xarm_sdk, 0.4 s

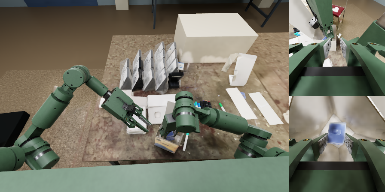R 366 -138 81, 1 0 -100, 18 -98 0, 43. L 367 -14 211, -33 -66 -67, -90 43 1, 26. Base. Head -2 54. Camera 115 1 789, 59 -2 -81, -5 -100 -1
right.set_servo_cartesian([366.1, -137.7, 81.3, 179.7, -0.3, 10.3])
right.set_gripper_position(430)
left.set_servo_cartesian([366.8, -14.2, 211.3, 178.9, -47.7, -114.9])
left.set_gripper_position(261)
base.move(0.0, 0.0, 0.0)
head.move(-2.0, 54.4)

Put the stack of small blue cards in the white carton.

right.set_servo_cartesian([365.5, -138.1, 73.6, 179.7, -0.3, 10.3])
right.set_gripper_position(375)
left.set_servo_cartesian([366.7, -14.0, 211.1, 178.9, -47.7, -115.0])
left.set_gripper_position(262)
